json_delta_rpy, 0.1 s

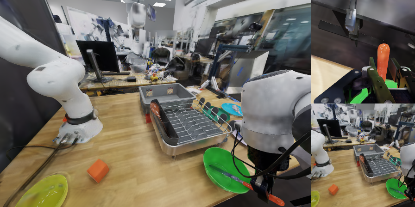R 270 205 98, -41 -12 -90, -30 95 0, 28. Camera 272 552 469, 80 -25 -55, -28 -96 2

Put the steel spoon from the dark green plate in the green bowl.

{"arm": {"position": {"x": 0.8, "y": -0.1, "z": 2.6}, "grip": 0.30}}
